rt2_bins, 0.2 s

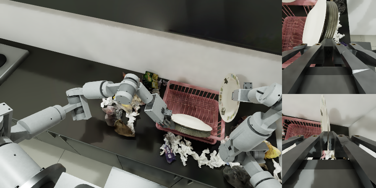R 535 -281 358, 58 -14 -80, 7 -97 22, 3. L 390 -41 187, 1 -58 -82, -100 -4 1, 0. Camera 15 -10 981, 53 18 -83, 33 -94 0

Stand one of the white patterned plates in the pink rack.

0 123 118 126 131 123 101 255 128 128 128 128 128 128 255
